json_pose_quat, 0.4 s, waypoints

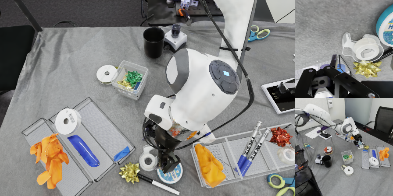R 794 -280 46, 22 -39 -89, 93 36 8, 88. Camera 908 -279 634, -46 -2 -89, 0 100 -2
{"arm": {"position": [0.794, -0.280, 0.046], "rotation": [0.209, 0.557, 0.798, -0.097], "gripper": 0.088}}

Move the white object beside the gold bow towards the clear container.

{"arm": {"position": [0.803, -0.293, 0.013], "rotation": [0.209, 0.573, 0.786, -0.095]}}
